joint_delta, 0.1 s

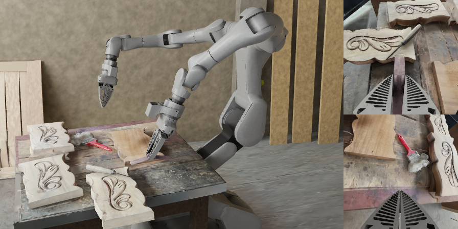R joints -24 -62 -57 -67 4 5 72, 638 -362 124, 29 34 -89, 95 0 31, 0. L joints -45 50 157 -114 -141 12 32, 571 258 106, 45 -2 -89, -4 -100 1, 28. Camera 1000 1686 821, -32 -88 -34, -94 34 0

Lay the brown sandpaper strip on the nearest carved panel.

L518484502597557564398489
